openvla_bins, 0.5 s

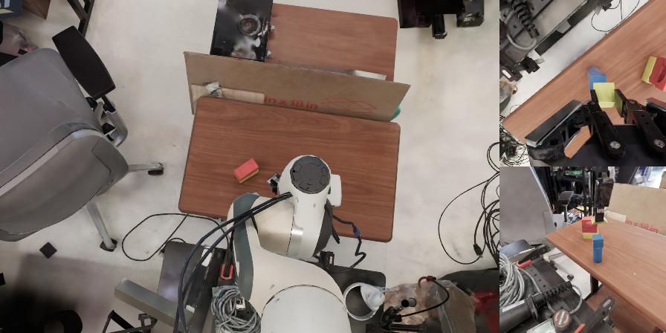R 96 87 1087, -2 22 98, -70 -70 14, 29. Camera 1239, 0 -21 -98

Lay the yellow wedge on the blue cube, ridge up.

127 133 144 129 128 130 0
